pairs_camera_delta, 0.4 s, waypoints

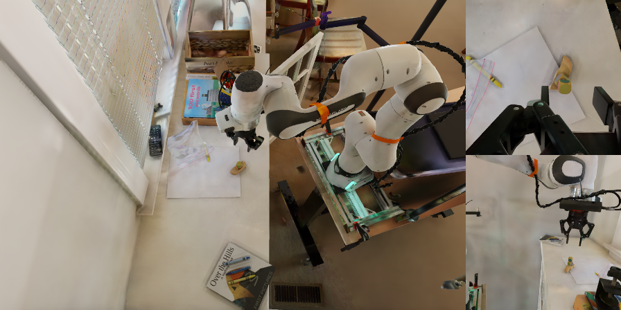R 35 -35 1058, -1 44 90, 88 44 -21, 50. Camera 1080, 0 -46 -89

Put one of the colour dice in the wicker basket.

position x=-9 y=+28 z=+11 rotation rx=-0.7 ry=+1.9 rz=+2.2 grip=-1
